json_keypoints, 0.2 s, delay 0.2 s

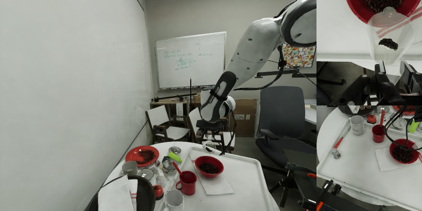R 555 -232 201, 0 -24 -97, 100 7 -2, 26. Camera 401 567 628, 54 -80 -25, -84 -55 -7
{"arm": {"points": [554.8, -202.9, 316.9, 531.7, -233.7, 201.0, 577.8, -230.4, 200.1]}}

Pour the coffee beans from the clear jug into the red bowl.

{"arm": {"points": [538.0, -121.2, 291.6, 533.0, -196.2, 197.5, 553.0, -194.9, 197.5]}}
